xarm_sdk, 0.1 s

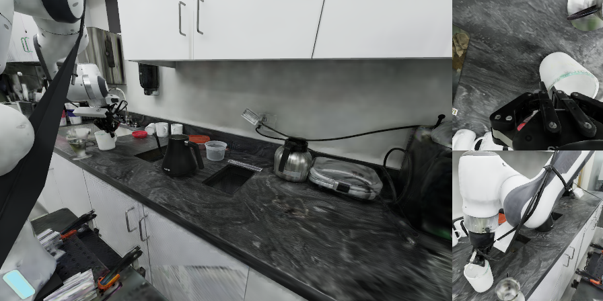R 464 479 80, 21 12 -97, -51 86 0, 9. Camera 12 -497 362, 81 47 -34, 52 -85 7
arm.set_servo_cartesian([464.0, 479.2, 80.5, -179.9, 14.3, -149.3])
arm.set_gripper_position(84)

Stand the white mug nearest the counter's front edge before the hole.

arm.set_servo_cartesian([461.1, 447.7, 149.6, -179.9, 13.8, -149.2])
arm.set_gripper_position(0)
